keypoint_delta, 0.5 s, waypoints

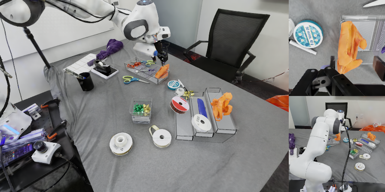R 53 454 781, 18 96 19, -71 -1 71, 66. Camera 599, -5 68 73, 100 8 0

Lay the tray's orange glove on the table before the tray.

R511544512502498504509500499
